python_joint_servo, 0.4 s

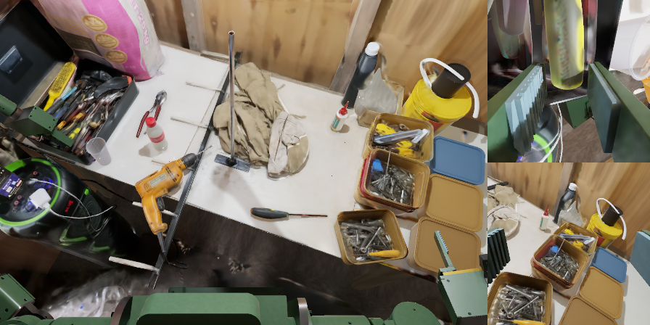R joints 152 22 -53 -131 125 97 32, 181 -478 417, 94 -3 -35, 9 -94 32, 86. L joints -18 40 26 -60 -138 90 8, 555 503 103, -12 -51 -85, -20 -83 53, 29. Camera 36 -49 1034, 43 -2 -90, 0 -100 2
right.servo_j([2.657, 0.383, -0.921, -2.284, 2.175, 1.693, 0.556])
right.gripper.move(0.086)
left.servo_j([-0.318, 0.704, 0.450, -1.039, -2.404, 1.573, 0.138])
left.gripper.move(0.029)

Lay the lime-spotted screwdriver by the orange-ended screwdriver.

left.servo_j([-0.320, 0.698, 0.447, -1.050, -2.400, 1.564, 0.137])
left.gripper.move(0.000)
